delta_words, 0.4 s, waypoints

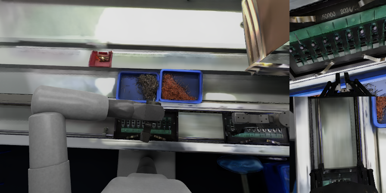R 393 807 62, -48 88 2, 4 0 100, 71. L 22 858 121, 1 99 11, -97 -1 22, 9. Camera 917, -1 97 24, 100 1 0

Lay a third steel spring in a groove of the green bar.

R right 0 tipaway 0 open 1 L left 111 down 13 away 122 tipnear 6 cw 10 tipleft 2 open 1
